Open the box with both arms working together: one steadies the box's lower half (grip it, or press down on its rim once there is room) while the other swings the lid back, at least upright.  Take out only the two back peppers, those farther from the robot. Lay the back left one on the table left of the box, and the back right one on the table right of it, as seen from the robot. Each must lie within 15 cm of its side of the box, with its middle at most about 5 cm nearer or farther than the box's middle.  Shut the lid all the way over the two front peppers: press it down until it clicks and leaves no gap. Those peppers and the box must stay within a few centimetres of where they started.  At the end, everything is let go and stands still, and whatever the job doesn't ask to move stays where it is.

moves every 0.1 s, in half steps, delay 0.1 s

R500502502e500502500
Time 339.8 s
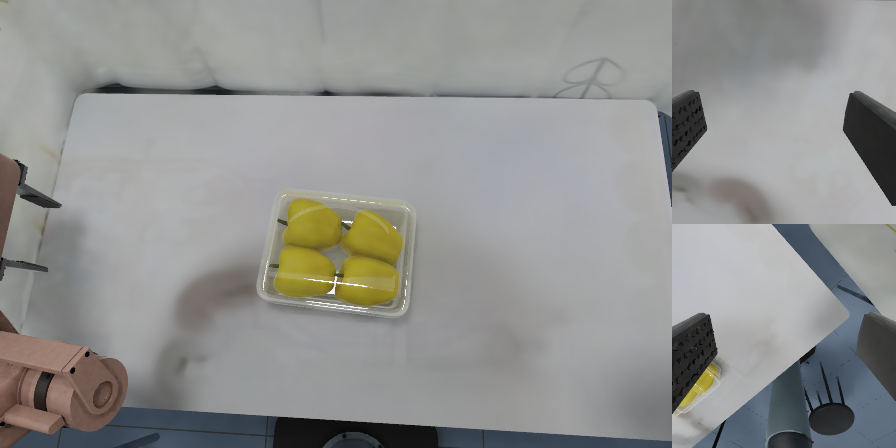C574 R602588277499600499566500425082e563559258 L396650292500600503507497600082e417618248

R502508508502502500500e502508502 L498498502
R503514516e504516502 L498498502
R501520526504504498500e506522502
R500528532506506498500e506530502
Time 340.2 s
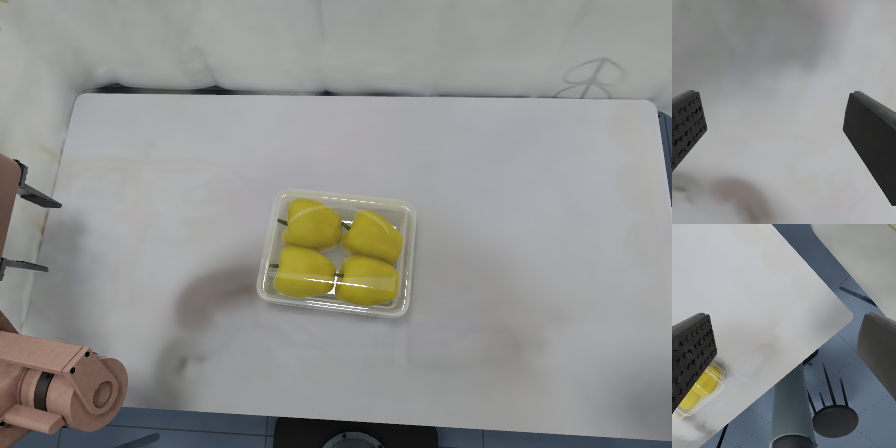C574 R601590280500600502564501423082e564561258 L396650292500600503507497600082e417618248

R498532538508506500500e508536502
R498536542508506500500e510542501
R494542544508506500500e510546499
R489548549510508501500e512552497
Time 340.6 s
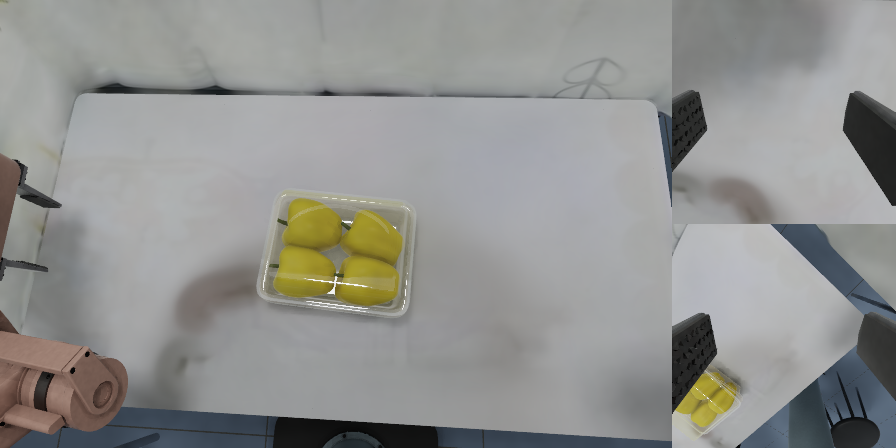C574 R600596289500600508560506420082e565569258 L396650292500600503507497600082e417618248

R483552549510508503500e512556495
R479554549508508506500e514558493
R470558546508508508500e516562491
R464562542509506510500e515566487
